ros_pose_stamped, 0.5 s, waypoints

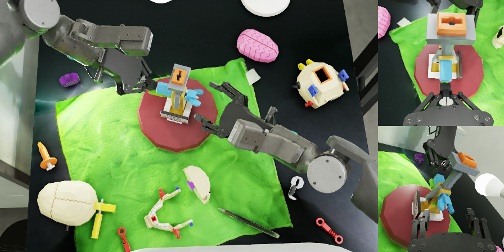R 404 -25 102, 60 77 -24, 74 -42 52, 61. L 445 83 94, -18 -68 -71, -97 26 0, 0. Camera 105 19 891, 30 -1 -95, -3 -100 0
right_pose: {position: {x: 0.4041, y: -0.0250, z: 0.1021}, orientation: {x: -0.583, y: -0.527, z: -0.609, w: 0.106}}
right_gripper: {position: 0.0613}
left_pose: {position: {x: 0.4446, y: 0.0829, z: 0.0944}, orientation: {x: 0.561, y: -0.734, z: 0.232, w: 0.303}}
left_gripper: {position: 0.0000}

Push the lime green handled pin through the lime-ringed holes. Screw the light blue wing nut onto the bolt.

right_pose: {position: {x: 0.4015, y: -0.0216, z: 0.0972}, orientation: {x: -0.483, y: -0.593, z: -0.645, w: 0.014}}
right_gripper: {position: 0.0210}
left_pose: {position: {x: 0.4446, y: 0.0829, z: 0.0944}, orientation: {x: 0.561, y: -0.734, z: 0.233, w: 0.303}}
